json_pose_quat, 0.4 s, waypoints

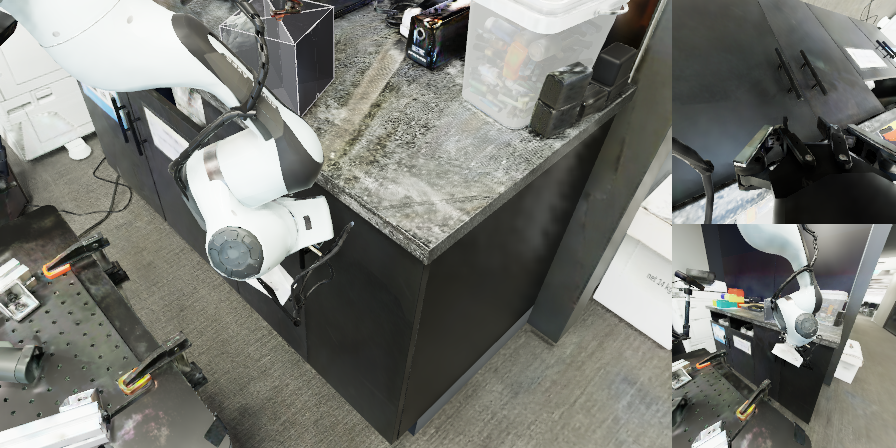R 664 -1 300, 63 51 -59, -37 86 34, 56. Camera 261 -601 1028, 43 53 -73, 78 -62 0
{"arm": {"position": [0.664, -0.001, 0.300], "rotation": [0.385, -0.107, 0.885, 0.240], "gripper": 0.056}}

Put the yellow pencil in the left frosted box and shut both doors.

{"arm": {"position": [0.609, -0.001, 0.375], "rotation": [0.381, -0.109, 0.886, 0.241], "gripper": 0.088}}
